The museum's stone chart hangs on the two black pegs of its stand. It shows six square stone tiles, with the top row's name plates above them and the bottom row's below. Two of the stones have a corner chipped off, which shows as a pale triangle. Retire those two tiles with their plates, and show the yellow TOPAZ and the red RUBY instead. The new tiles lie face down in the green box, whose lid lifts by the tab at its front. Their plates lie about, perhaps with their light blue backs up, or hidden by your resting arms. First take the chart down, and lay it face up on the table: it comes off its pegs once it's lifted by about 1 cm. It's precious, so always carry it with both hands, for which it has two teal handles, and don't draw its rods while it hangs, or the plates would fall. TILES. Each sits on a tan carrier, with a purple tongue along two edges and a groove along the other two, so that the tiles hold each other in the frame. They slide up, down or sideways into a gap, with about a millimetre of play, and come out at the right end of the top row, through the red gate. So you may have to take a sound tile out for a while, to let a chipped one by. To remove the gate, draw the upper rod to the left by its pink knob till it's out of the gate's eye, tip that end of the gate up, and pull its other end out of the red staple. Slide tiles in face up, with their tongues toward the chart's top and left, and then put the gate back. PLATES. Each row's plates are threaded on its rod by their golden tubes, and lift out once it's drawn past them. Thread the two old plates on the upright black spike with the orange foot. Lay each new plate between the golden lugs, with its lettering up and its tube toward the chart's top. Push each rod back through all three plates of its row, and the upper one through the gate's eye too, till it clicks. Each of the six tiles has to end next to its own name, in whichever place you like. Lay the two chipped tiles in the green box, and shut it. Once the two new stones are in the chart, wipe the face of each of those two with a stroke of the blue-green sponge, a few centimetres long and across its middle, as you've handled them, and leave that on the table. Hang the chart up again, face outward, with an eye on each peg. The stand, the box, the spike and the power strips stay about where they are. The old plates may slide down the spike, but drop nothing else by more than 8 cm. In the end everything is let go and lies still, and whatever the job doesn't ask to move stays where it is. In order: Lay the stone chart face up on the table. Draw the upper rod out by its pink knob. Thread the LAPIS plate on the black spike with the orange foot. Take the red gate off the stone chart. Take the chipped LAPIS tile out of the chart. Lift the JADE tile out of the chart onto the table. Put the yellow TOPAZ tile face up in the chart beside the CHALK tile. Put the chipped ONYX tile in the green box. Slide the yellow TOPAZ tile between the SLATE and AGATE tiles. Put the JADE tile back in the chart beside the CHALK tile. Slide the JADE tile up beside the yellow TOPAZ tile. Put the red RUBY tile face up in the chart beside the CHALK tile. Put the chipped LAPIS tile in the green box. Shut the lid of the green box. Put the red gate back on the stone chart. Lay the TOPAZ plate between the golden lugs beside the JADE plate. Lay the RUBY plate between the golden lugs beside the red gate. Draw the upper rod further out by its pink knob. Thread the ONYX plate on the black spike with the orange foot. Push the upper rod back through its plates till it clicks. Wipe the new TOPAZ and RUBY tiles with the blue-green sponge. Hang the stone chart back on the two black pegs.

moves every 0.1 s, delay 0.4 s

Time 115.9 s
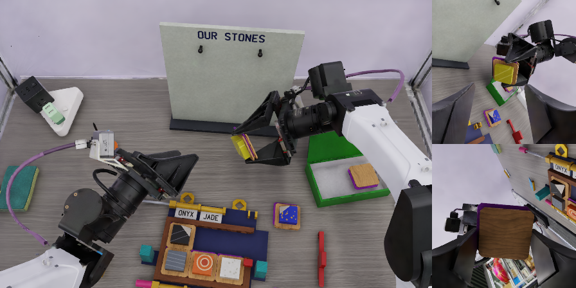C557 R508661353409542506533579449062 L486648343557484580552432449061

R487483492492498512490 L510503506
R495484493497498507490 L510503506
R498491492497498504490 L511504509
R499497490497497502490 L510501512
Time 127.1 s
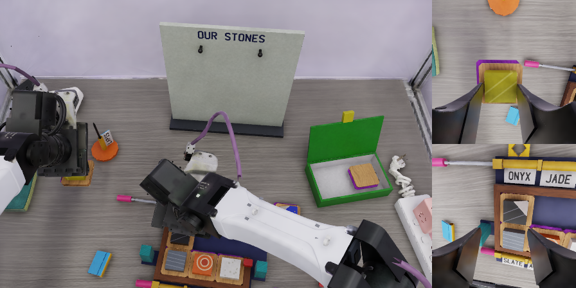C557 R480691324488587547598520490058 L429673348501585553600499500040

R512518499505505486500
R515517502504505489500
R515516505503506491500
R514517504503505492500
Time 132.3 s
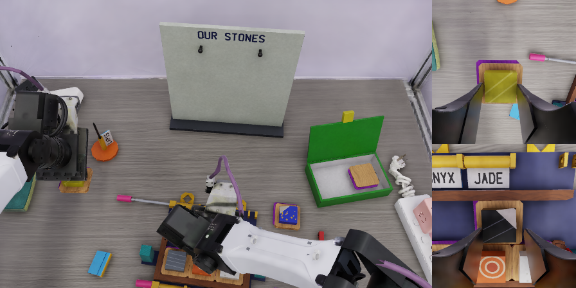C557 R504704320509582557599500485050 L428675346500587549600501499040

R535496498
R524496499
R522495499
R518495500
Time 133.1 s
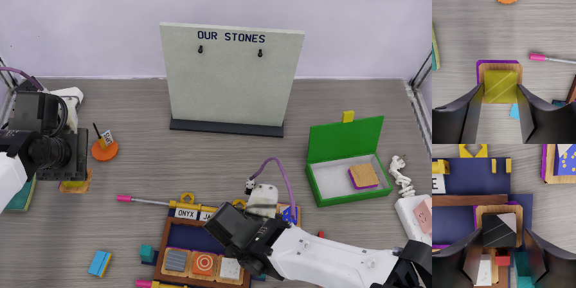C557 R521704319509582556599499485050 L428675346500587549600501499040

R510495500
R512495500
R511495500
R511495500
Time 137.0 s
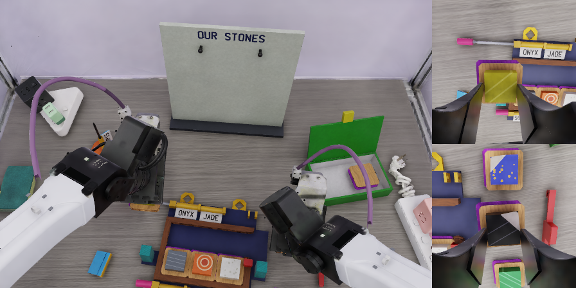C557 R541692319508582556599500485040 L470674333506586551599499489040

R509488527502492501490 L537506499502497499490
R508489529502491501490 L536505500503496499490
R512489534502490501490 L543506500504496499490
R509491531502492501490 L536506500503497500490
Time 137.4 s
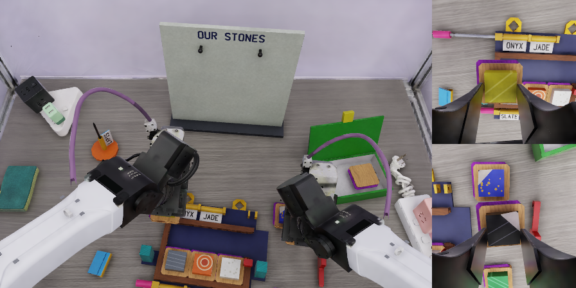C557 R548690324508583555599499487040 L480678329506587550599500488040

R509494531502491501490 L537508499503497500490
R509495532501490501490 L536508500503497500490
R513494537501490501490 L542509499503497500490
R510493533502492501490 L535508499502497500490
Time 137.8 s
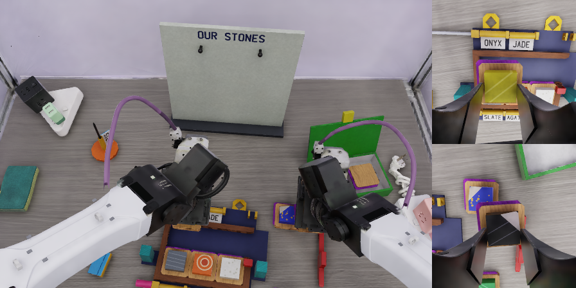C557 R554688331506583556600499491040 L491680326507586551599500487040

R511493535502491501490 L536510496502497500490
R513494537502490501490 L535511497502497500490
R516494541502490501490 L537512496502497501490
R522498544502490501490 L539516494502498502490
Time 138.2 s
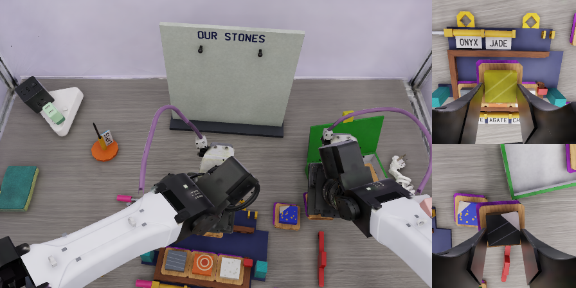C557 R560687339503583555600499496040 L503683324508585552599499486040

R521500543502489501490 L538518492502498502490
R512500535502490502490 L525514496501497503490
R504508527502491502490 L521513497501497503490
R498515519503493502490 L518513498501496503490
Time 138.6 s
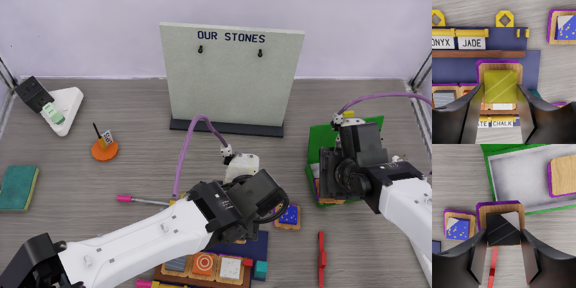C557 R567687347501583555600499501040 L513686322510584553599498485040

R494522516503494502490 L520514498502497503490
R495528513502496502490 L520517496502498503490
R495534508501497501490 L518519495501498504490
R495534506 L514518497501498503490
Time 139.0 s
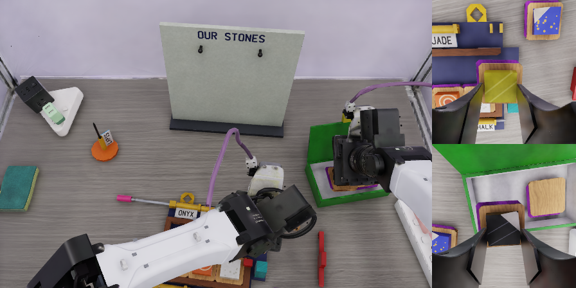C557 R572689354497583555600499507040 L523689320511584553599497485040

R495526506 L510513500501497503490
R496519507 L506514501502497503490
R497514508502498502490 L506514502502497502490
R497514507 L506515502502497502490
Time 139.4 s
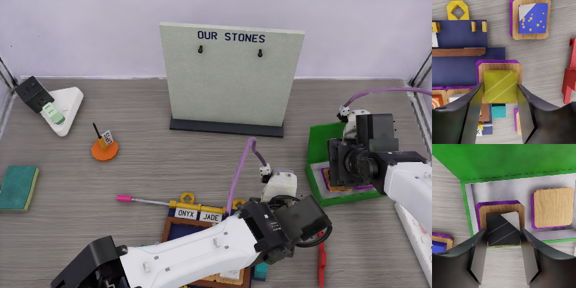C557 R572696355496583555600499508040 L529693318511584553599498484040

R496514505 L505513502502498502490
R495514503 L504513503502498502490
R495514502 L504513503502498502490
R496514502 L503515504502498501490
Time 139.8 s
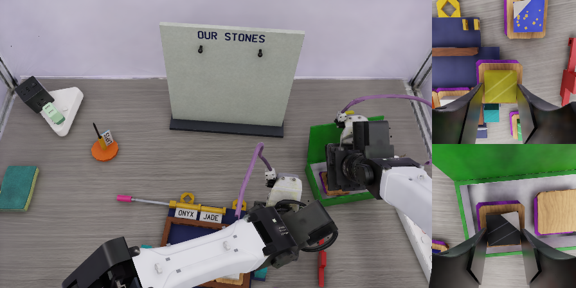C557 R572699356496582557600499509040 L530696317510584553599498484040

R496516501 L502518503502498502490
R496515501 L501518502502498502490
R496513501 L499517501501498503490
R496511502 L497517501501498504490
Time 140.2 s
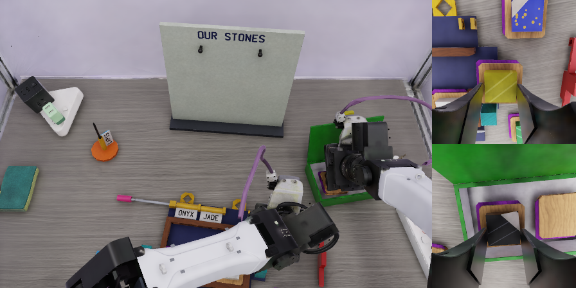C557 R571700356496582557600499509040 L531697317510584553599498484040

R496510502 L497516501501498504490
R496509501 L497515501501498504490
R497506500 L497515500501498504490
R498504499 L497513500500498504490
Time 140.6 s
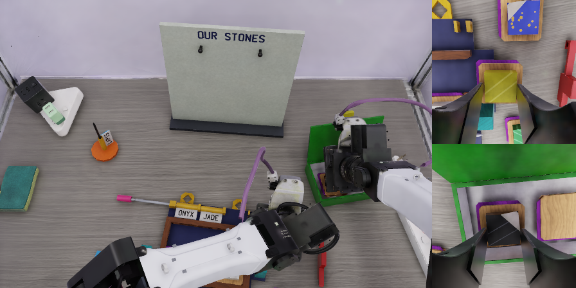C557 R571702356495582557600499509040 L532698318511584554599497484040

R499504498 L498508500
R499504498
R499504498 L499496501
R499504497 L500494501
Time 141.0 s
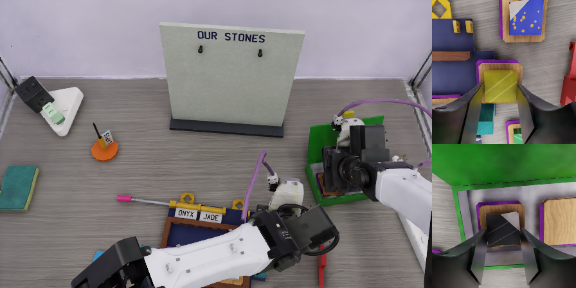C557 R571703357494582558599500510040 L531702317508584554599500485040

R499504497 L500495500
R499503498 L500495500
R499503498 L501495500
R499503498 L502495501
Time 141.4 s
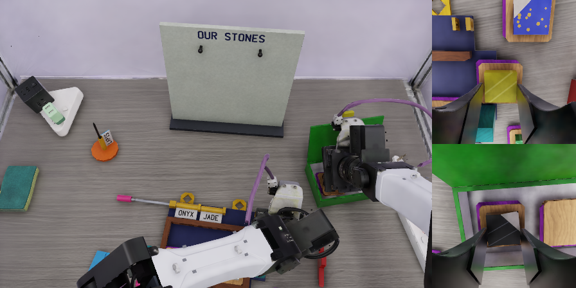C557 R571703357494582558599500510040 L531703318507584554599501486040

R499503498 L502495501
R499503498 L502496501
R499503497 L500498500
R500503497
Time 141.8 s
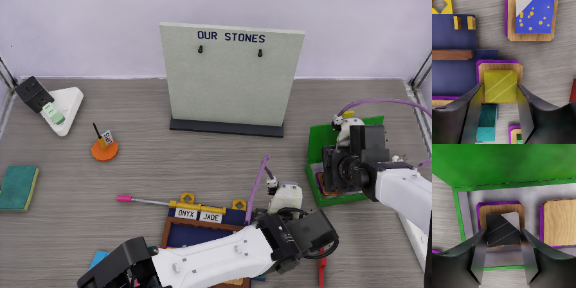C557 R571703357494581558599500510040 L531703317507584554599501486040

R500503497498500500514 L500501500
R500503497499500500512 L499505500501500499490
R499492497499500500512 L499504500
R502476499 L499504500
R502469499 L498504500
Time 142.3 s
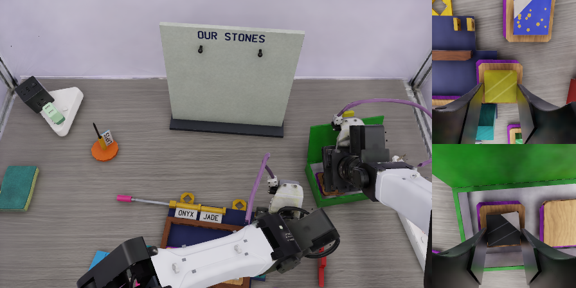C557 R571704357494582557599500511045 L531702318507584554599501486040

R503461498 L498503500
R503457500 L498503500
R503453505504502499500 L499502500
R503454510507502499500 L495501501
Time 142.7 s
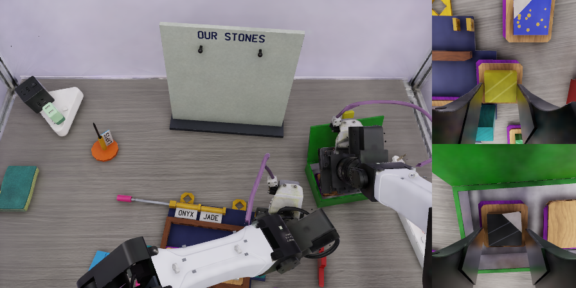C557 R570705356493583555599501511051 L531703318507584554599501486040

R503459512508502499500 L490501501
R503464512508502498500 L485500502
R503466512508502498500 L482500502
R503466513509502498500 L481500503
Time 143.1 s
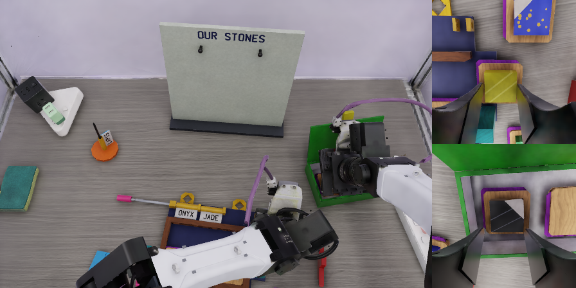C557 R570701353492586550599502511051 L531703318508583556599499486040

R504465515509502498500 L481499505
R504467514509502498500 L480499504498502502490
R503476511507502499500 L483499502498502503490
R503490504503501499500 L486500500498503503490
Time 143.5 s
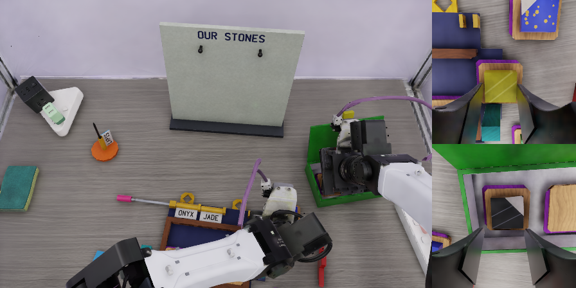C557 R570701353492587549599502511051 L528703317509582556599498487040

R502503499 L490499499498503502490
R502507498 L489498500498503502490
R501507498 L487498500498502502490
R501507498 L490498500498502502490
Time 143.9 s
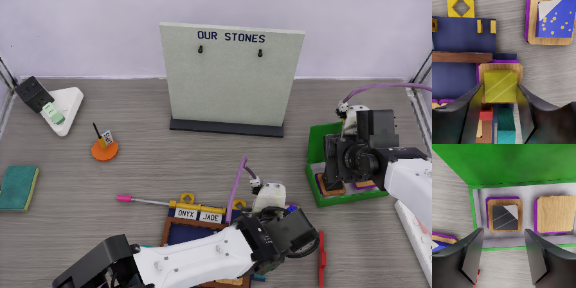C557 R570691357493581558599501511051 L524703319508582557599499488040

R500506498 L493498500498502501490
R500507498 L496498499498503501490
R500506498 L497498499498503501490
R499506498 L497498499498503501490
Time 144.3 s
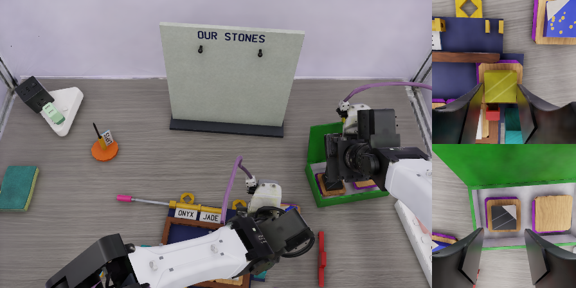C557 R570691357494581558599500511051 L521703319507582557599500488040

R499506498 L498498499497502501490
R499504498 L498498499498502500490
R500503499 L498498499
R500502499 L498498499
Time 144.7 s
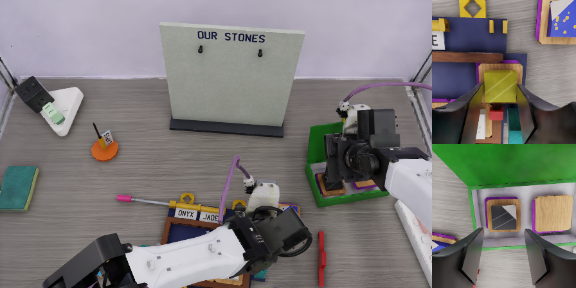C557 R570692357494582557599500511051 L520703319507582557599500487040

R500502499 L499498499
L499498499
L499498499
L499498499
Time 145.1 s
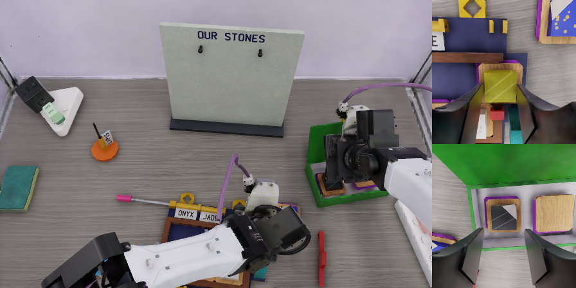C557 R570692357494582557599500511051 L520703319508583556599499486040

hold
hold
hold
L499498501
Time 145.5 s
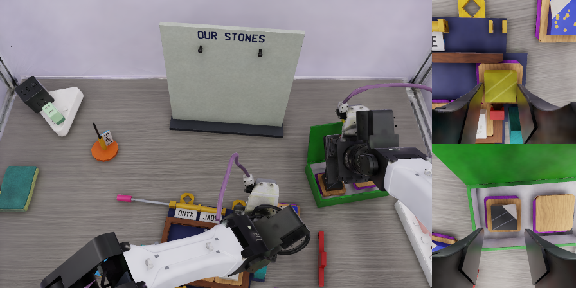C557 R571692357494582556599500511051 L520703319509583555599499485040

hold
hold
hold
hold
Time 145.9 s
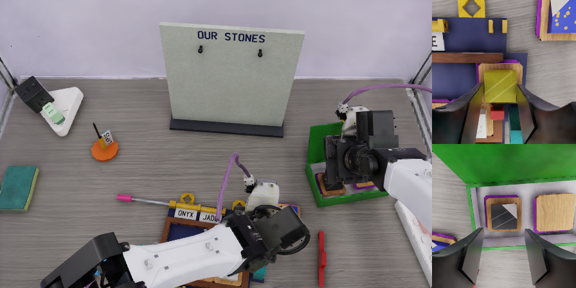C557 R571693356494582556599500511051 L520703319509583555599500485040

hold
L500500501500499500514
L500500501500499500508
L500500501500499500508
L502501502
L502505502
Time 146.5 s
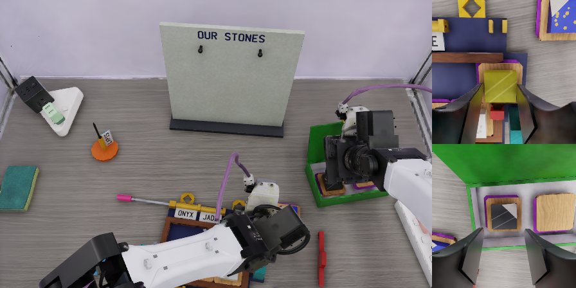C557 R571693356494583556599500511051 L520703319509583555599500485040

L502506502
L502506502
L499506501
L495506501500501500500
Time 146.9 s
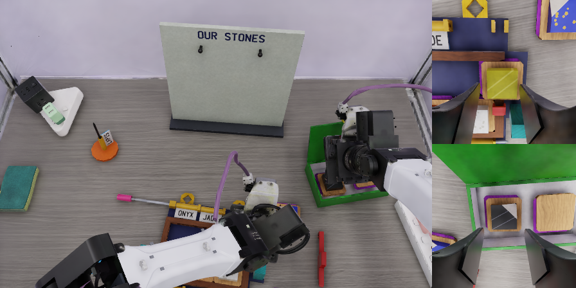C557 R571693356494582556599500511051 L519701319509583555599500485048

R494494487500501500500 L493507500
R488488475500502500500 L491507499
R486484471 L490505498
R481477468503503500500 L487500500
R479476466504504501500 L484496502501502499500
R481485460502505501500 L481495503501502498500
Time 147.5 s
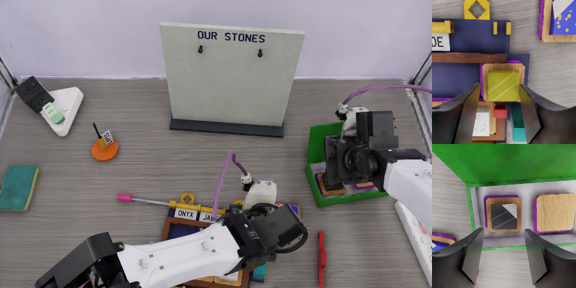C557 R570695354494584554599500510051 L518703319508583555599500486048

R480490457500506501500 L480495503501503498500
R481492457500507500500 L481497502501503498500
R482494457500507500500 L483498501501504498500
R483495456500507500500 L483498501500504498500
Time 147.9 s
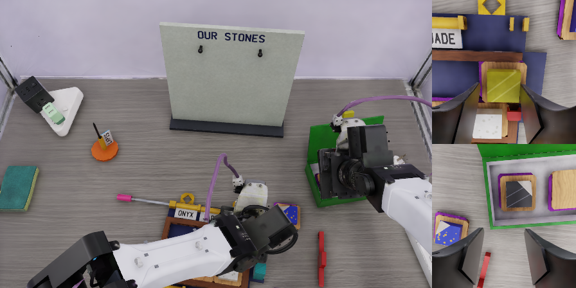C557 R563690343494582557600501509051 L511704320506583555599502487048

R484496455500507500500 L482499501500504498500
R485497457500508500500 L483499501499504498500
R485499456499508500500 L483499500499504497500
R486500456499509499500 L483500500499504497500
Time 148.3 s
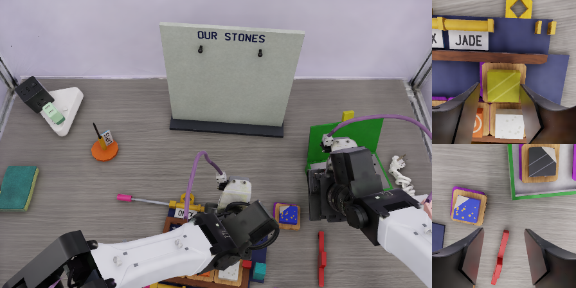C557 R557690332495582557600501507051 L505703321505583556599502487048

R488501456499509499500 L483500499499504497500
R488502455499509499500 L483500500499504498500
R490503455499510499500 L483500500500504498500
R492503459500510498500 L484501499500504498500
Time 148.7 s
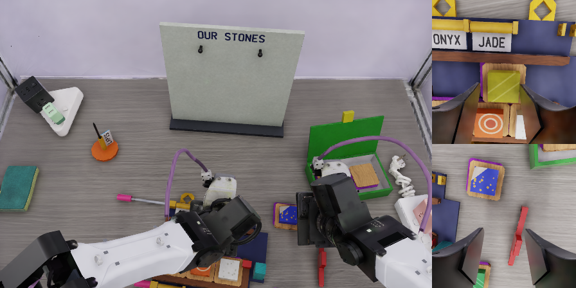C557 R548690318495582557600502505051 L496703322505583556599502488048

R493506459500510498500 L482501499499504498500
R495507461500511498500 L482501500499505497500
R498507465500511498500 L484501501499505497500
R501508472501510498500 L485501500499505497500
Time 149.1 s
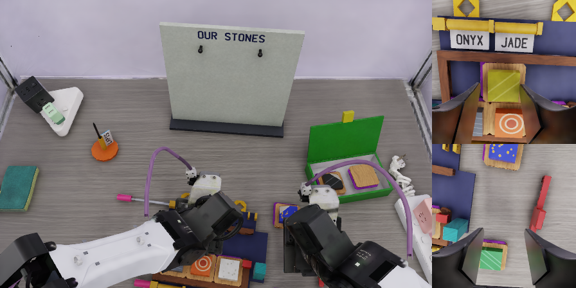C557 R542691306496582557600503503051 L490703323505582556599502488048

R504509479501510497500 L488501499500505498500
R506510483501509496500 L491502499500505498500
R507509486501507496500 L492502498500505498500
R508506491502506496500 L495502498499505498500
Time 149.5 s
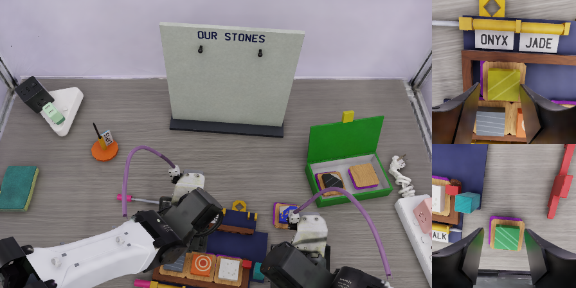C557 R536693295497583556600504500051 L483702324505583556599502488048

R510506495502505496500 L496503498499504499500
R511507498502504496500 L496503498499503500500
R511509499502503495500 L496503498
R509508500502502496500 L496503498
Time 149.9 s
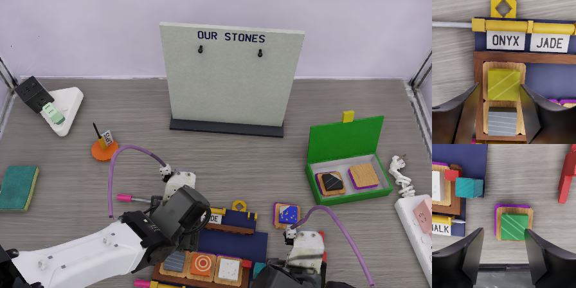C557 R534696291499583556600505496051 L480702325508582556599500486048

R505507501503502497500 L496503498
R504504502503501498500 L496503498
R504502502503501498500 L496503498
R505499502503501498500 L496503497
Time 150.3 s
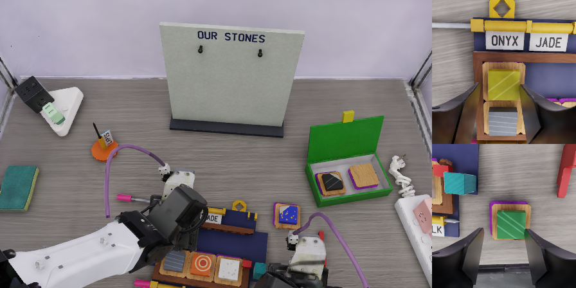C557 R536699289502583555600503493051 L480702325509582556599499485048

R505498502503501497500 L496503497
R506498502502501497500 L496502497
R506498502502501497500 L496503497
R506499501502501497500 L496502497
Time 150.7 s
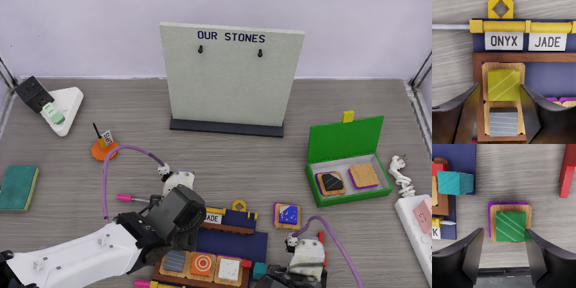C557 R536701290501583555600503493051 L480702325511582556599498484048

R505499500501501497500 L496502498
R505499499 L496502498
R504500499 L496502498
R502500499 L497502498
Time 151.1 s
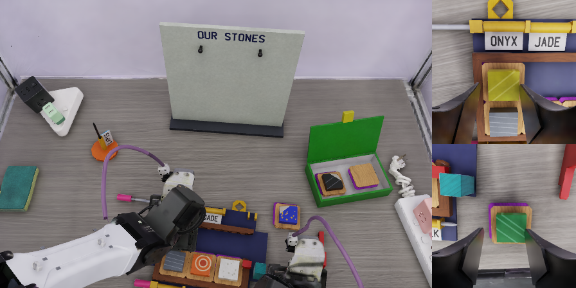C557 R536700290502582557600503492051 L480702325511582556599498484048

L497502498
L497502499
R498499500 L497502499
R498498501 L497502499
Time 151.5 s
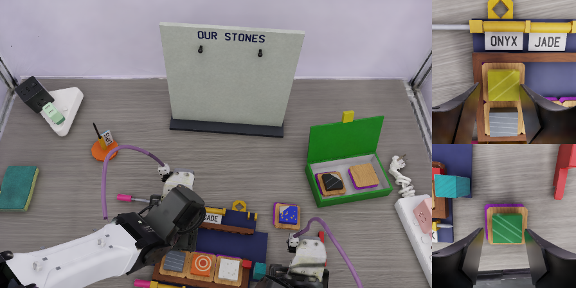C557 R537700290504582557600500492051 L480702325511582556599498484048

R498498501 L498501499
R498498501 L498501499
R497498501 L498501499
R498498501 L498502499
R498498501 L498501499
R498498501 L498501499
R499499501 L500502497
R501501501500498501500 L503503495499500502500
R502501500 L503495495
L502488495
L503484497
R501505499 L505479499
R501508499 L509477502
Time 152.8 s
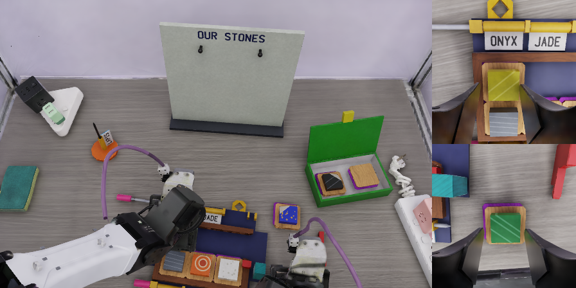C557 R537700290504582557600500492051 L480702324510583556599499484048

R502510499 L512475505503500497500
R503511498 L516475507504500495500
R504511497 L524475512506500491500
R503512497 L529473515507501489500
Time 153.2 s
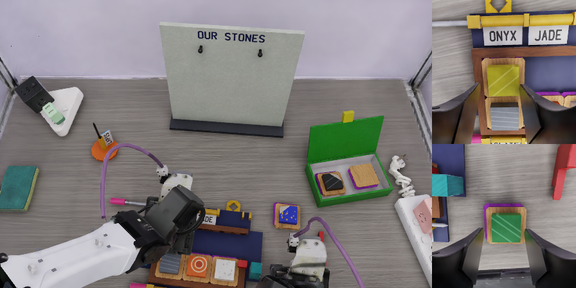C557 R537700290503582558600501493051 L476701321505585552599504484048

R503514497 L530471516508501487500
R503516497 L532470517509501487500
R503514497 L532472517509501486500
R503511497 L532475517509501486500
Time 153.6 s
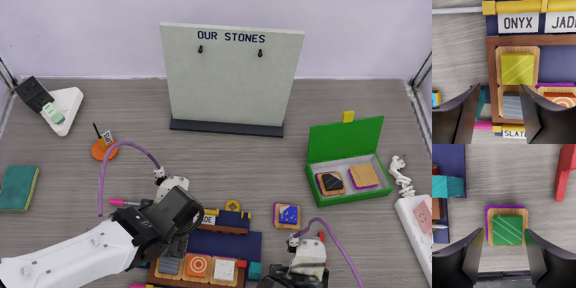C557 R537701291502581558600502493051 L472700319498587549598511484048

R503509497 L533477516508501486500
R504508497 L533478516508501487500
R504508496 L533478517508501486500
R504508496 L533478517508501486500
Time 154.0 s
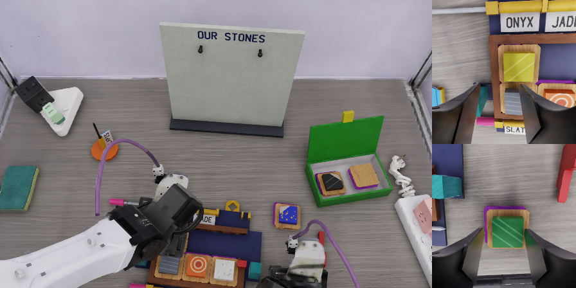C557 R537703291503581558600502493051 L472698319498587549598511484048

R504507497 L531481516508501487500
R502505498 L526486512506500488500
R500502499499500500460 L520491508505500491500
R500501499499500500460 L515495505503500493500
